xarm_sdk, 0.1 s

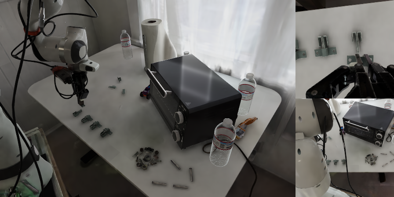R 253 298 55, -26 -8 -96, -19 98 -3, 11. Camera 190 -541 647, 35 70 -62, 86 -51 -9
arm.set_servo_cartesian([253.1, 298.5, 54.5, -178.1, -15.6, -169.3])
arm.set_gripper_position(105)

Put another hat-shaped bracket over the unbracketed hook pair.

arm.set_servo_cartesian([245.8, 297.4, 53.1, -179.7, -13.9, -165.2])
arm.set_gripper_position(3)
